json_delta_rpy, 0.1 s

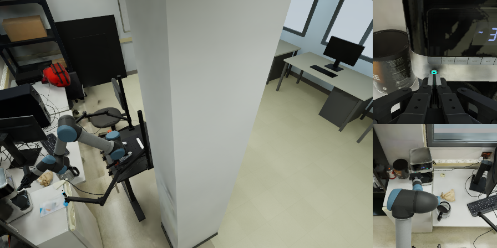R 731 97 377, 88 14 -45, 15 -99 0, 1. Camera 105 1412 1740, -38 -64 -67, -86 52 0

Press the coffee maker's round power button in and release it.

{"arm": {"position": {"x": -7.8, "y": -1.2, "z": 7.5}, "grip": 0.00}}
